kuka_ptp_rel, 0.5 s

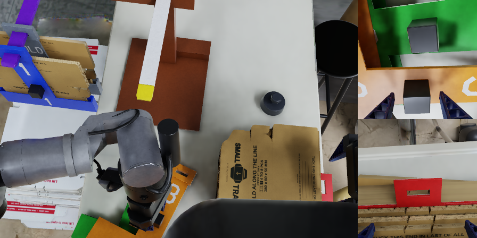R joints -42 -90 52 -121 -86 62 48, 275 -292 134, 0 9 -100, -100 8 0, 95. L joints -56 45 -68 -110 78 85 -52, 195 92 67, -31 -2 -95, 87 -40 -27, 49. Camera 121 38 891, 36 1 -93, 3 -100 0

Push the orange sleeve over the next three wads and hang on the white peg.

R: PTP_REL {A1 0.06, A2 2.77, A3 1.01, A4 0.47, A5 2.82, A6 0.18, A7 1.33}
R: GRIP(95.0)
L: PTP_REL {A1 -0.87, A2 0.54, A3 0.75, A4 -1.35, A5 1.27, A6 1.14, A7 -1.03}
L: GRIP(7.9)
